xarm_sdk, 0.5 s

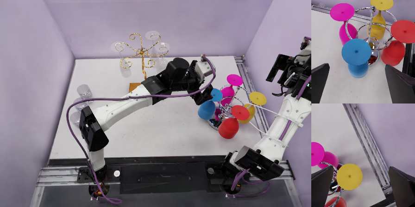R 256 -469 385, 78 -36 -52, -42 -91 0, 90. L 260 -179 332, 27 -91 -31, -96 -28 0, 90. Camera -204 25 954, 53 0 -84, -2 -100 -2
right.set_servo_cartesian([256.5, -468.6, 385.3, 180.0, -58.9, -24.7])
right.set_gripper_position(842)
left.set_servo_cartesian([260.0, -179.1, 331.9, -179.5, -71.8, -74.2])
left.set_gripper_position(847)

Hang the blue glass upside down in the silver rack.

right.set_servo_cartesian([256.6, -468.6, 385.3, 179.9, -58.9, -24.8])
right.set_gripper_position(847)
left.set_servo_cartesian([261.6, -170.4, 333.7, -178.6, -71.5, -75.8])
left.set_gripper_position(849)
